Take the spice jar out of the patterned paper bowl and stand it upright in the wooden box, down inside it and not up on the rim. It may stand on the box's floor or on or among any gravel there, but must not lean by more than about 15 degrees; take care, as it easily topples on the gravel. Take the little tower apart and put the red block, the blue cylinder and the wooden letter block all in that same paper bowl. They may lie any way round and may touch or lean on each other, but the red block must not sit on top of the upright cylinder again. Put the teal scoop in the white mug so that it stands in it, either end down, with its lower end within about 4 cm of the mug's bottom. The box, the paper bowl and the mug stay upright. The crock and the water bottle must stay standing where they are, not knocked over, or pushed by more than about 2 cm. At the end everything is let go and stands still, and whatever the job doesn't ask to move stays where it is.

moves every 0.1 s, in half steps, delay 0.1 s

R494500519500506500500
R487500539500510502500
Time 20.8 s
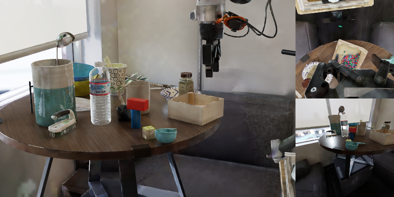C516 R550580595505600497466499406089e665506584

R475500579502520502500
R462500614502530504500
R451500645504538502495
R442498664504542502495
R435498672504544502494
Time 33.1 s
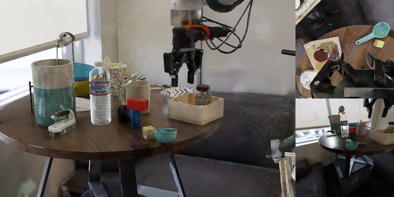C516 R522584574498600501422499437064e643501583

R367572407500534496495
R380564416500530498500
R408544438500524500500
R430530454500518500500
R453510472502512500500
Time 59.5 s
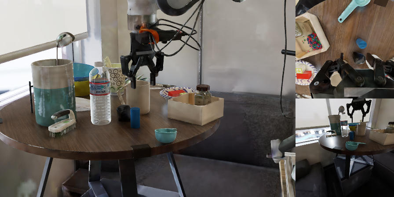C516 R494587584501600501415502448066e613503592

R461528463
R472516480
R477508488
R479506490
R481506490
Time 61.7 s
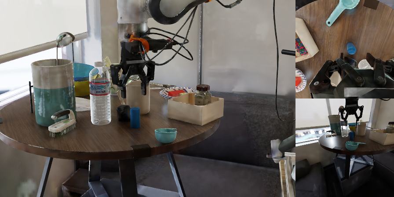C516 R488592578501600500414500448066e605505593

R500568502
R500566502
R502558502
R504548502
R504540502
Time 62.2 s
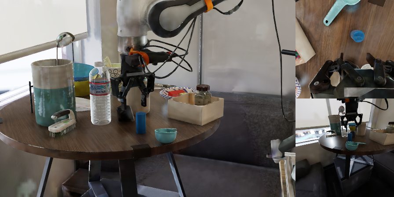C516 R488601578501600500415501448066e603506594

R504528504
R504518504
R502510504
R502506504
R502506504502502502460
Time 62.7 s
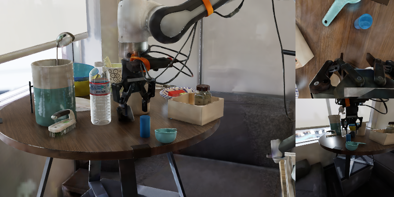C516 R488605577501600499415501448066e603506594

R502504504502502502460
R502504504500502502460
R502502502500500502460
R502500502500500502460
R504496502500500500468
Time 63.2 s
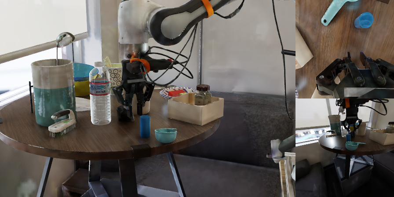C516 R488606578500600500414500448027e603506594

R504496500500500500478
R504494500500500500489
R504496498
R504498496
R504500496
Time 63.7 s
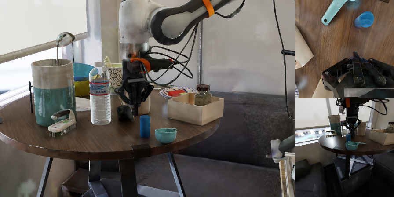C516 R488605578500600500414500448000e603506594

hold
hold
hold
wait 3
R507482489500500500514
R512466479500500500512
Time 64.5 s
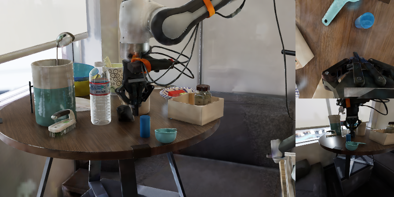C516 R489605578500600500414500448001e604506593

R525446448500500500536
R535430421498500498526
R539430402498500498540
R539436396498502498536
R529454415500502498533
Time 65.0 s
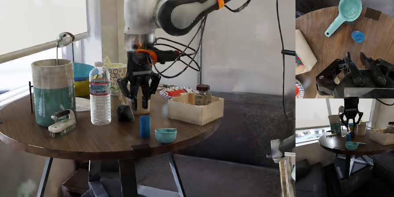C516 R493596567499600500415500448038e609504590

R520470436500502498524
R509484465498502496514
R501492484
R497494492
R495496494
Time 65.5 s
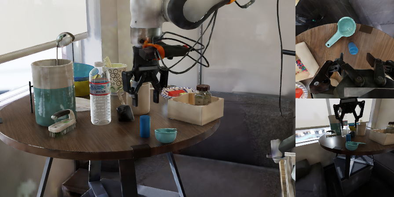C516 R497592558499600501415500448067e612503588

R495494494
R493494495
R493496495
R493500495
R494504497
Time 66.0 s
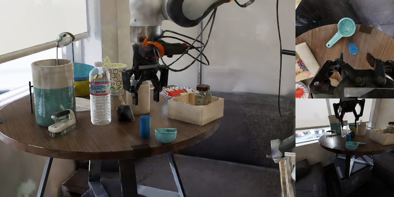C516 R497591558500600500414500448067e612503588

R496506496
R496504498
hold
hold
hold
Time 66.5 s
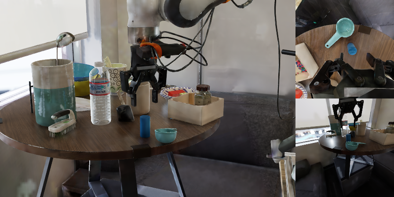C516 R496592557501600499414500448067e610503589

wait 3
R498516500
R496532500
R496550500
R496564502
R496566502
R498560504
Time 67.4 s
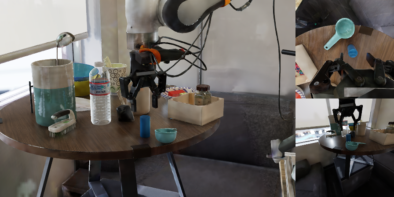C516 R496597557503600499414501449067e608504589

R499550506505498506500
R501542508505498506500
R501530508505498508500
R501520510505498508500
R499512510507498507500
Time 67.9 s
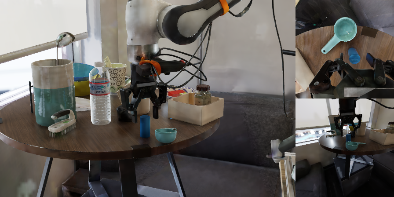C516 R497604556503600498414501449067e607505589

R499508510507498505500
R499506510507498505460
R499506510507498505460
R499506508505498506460
R501504506504500504460
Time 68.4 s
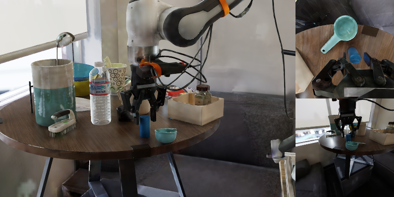C516 R496605557502600499414501448048e607505589

R502500504502500504460
R504496502502500502468
R504496502500500500470
R502496502500500500470
R500496502500500500470
